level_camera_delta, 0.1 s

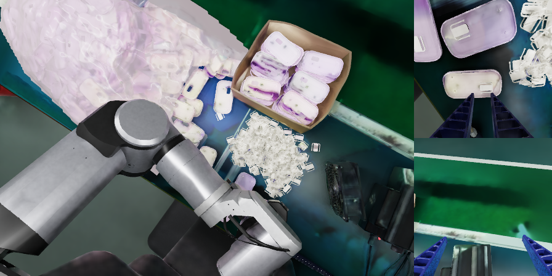R 371 510 -115, 30 57 76, 94 -2 -35, 103. L 2 721 -181, -1 100 -1, 74 1 67, 25. Camera 754, -19 98 1, 98 19 0

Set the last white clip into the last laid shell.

L497459507500515499499
